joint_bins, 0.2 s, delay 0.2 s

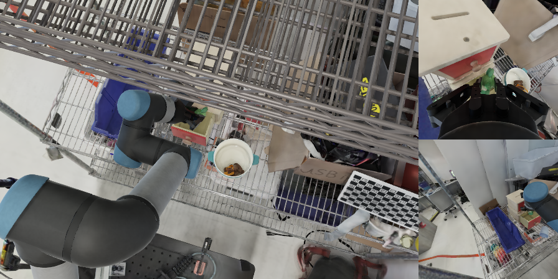R joints -180 -59 114 -168 -115 25, 624 26 150, 36 -43 -83, -54 -82 19, 28. Camera 241 -146 1362, 25 9 -96, 32 -95 0

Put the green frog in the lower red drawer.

128 137 128 119 128 128 0
